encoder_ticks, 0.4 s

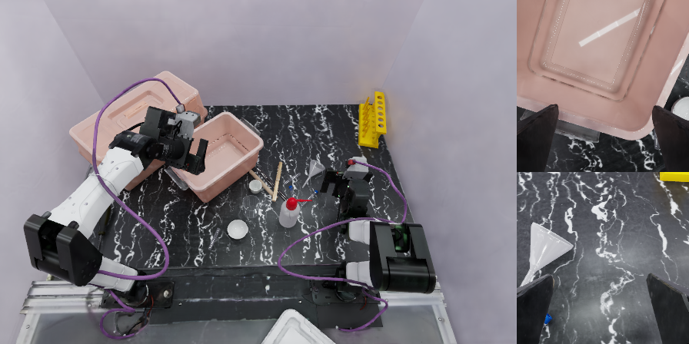R joints -4 77 14 48 2 2, 349 -336 78, 96 -11 -27, -12 -99 -2, 91. L joints -20 85 79 -46 8 2, 339 155 196, 52 -35 -78, -45 -89 9, 91. Camera -153 -28 897, 54 -3 -84, -2 -100 2
1999,2926,2202,2596,2070,2075,91,1819,3015,2947,1526,2142,2068,91

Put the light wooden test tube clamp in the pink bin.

1999,2926,2202,2596,2070,2075,91,1656,3092,3056,1533,1942,1941,51
